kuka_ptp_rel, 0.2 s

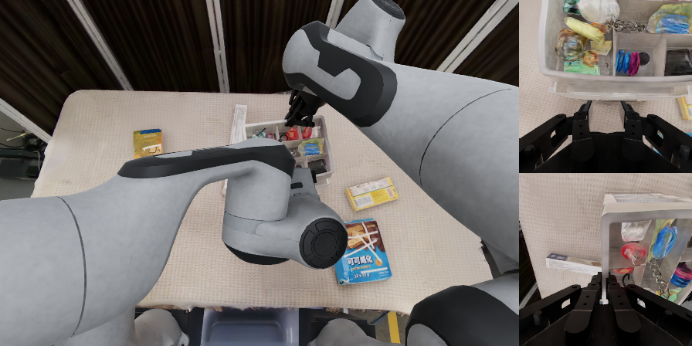R joints 10 6 0 -120 25 124 30, 540 -79 239, -5 35 -93, -98 -19 -1, 5. L joints 82 13 -131 -148 56 139 -150, 345 -72 186, 44 8 -89, 21 -98 1, 38. Camera 146 -14 849, 37 1 -93, 5 -100 1

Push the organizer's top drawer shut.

R: GRIP(0.0)
L: PTP_REL {A1 0.52, A2 -0.65, A3 -0.05, A4 0.42, A5 -0.08, A6 0.38, A7 0.41}
